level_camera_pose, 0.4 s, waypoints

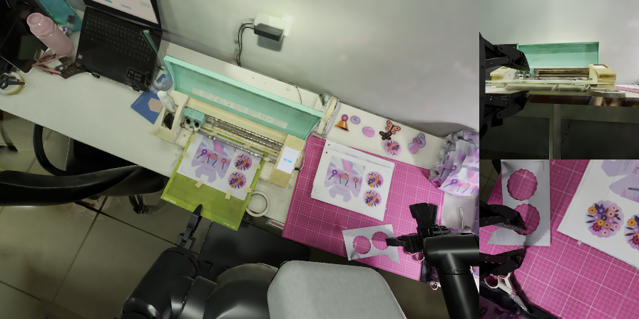R 605 1038 -70, 0 100 0, 99 0 13, 37. L -148 1012 53, 38 1 93, 0 100 -1, 41. Camera 1051, 0 97 24, 100 0 0
R651760233500600500599500513037 L463753263538501593500600499041

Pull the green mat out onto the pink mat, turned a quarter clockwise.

R651759233500600500599500513018 L463753263539501592500600499000
